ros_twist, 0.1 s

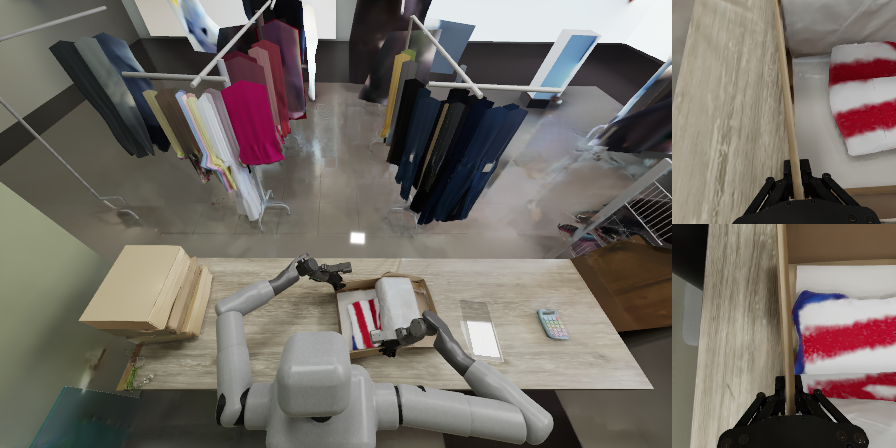R 205 -223 91, -6 46 -88, 99 12 0, 7. L 490 -80 90, 7 -64 -77, -99 -11 0, 7. Camera -49 -28 1214, 63 -1 -78, 0 -100 1

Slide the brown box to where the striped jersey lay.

right_twist: {linear: {x: 0.026, y: 0.080, z: -0.001}, angular: {x: 0.00, y: 0.02, z: 0.19}}
right_gripper: {position: 0.000}
left_twist: {linear: {x: -0.003, y: 0.139, z: -0.003}, angular: {x: 0.01, y: 0.03, z: 0.20}}
left_gripper: {position: 0.000}
